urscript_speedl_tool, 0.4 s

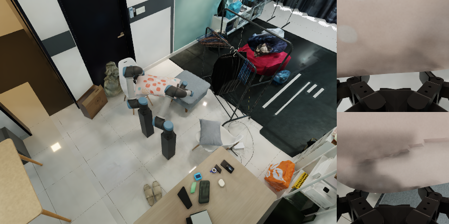R 163 2186 2007, -24 93 27, 19 -23 95, 82. L -506 2169 2215, 15 99 -2, -12 0 -99, 85. Camera 2728, 0 80 60, 100 0 0

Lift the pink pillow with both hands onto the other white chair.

speedl(in_tool([0.035, 0.011, 0.008, 0.02, 0.01, -0.05]), a=5) # right
rq_move(8) # right
speedl(in_tool([-0.042, 0.023, -0.011, 0.01, -0.01, -0.06]), a=5) # left
rq_move(1) # left
